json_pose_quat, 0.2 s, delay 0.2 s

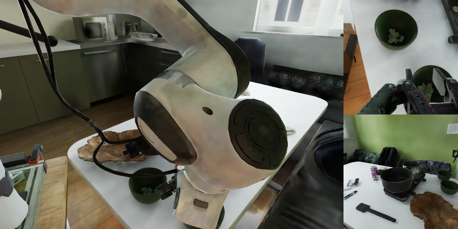R 448 -184 195, 3 63 -78, 98 13 15, 36. Camera 296 -521 567, 33 83 -45, 93 -37 0
{"arm": {"position": [0.448, -0.184, 0.195], "rotation": [0.197, -0.601, -0.727, -0.268], "gripper": 0.036}}

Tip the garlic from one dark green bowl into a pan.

{"arm": {"position": [0.473, -0.214, 0.143], "rotation": [0.229, -0.627, -0.676, -0.312]}}
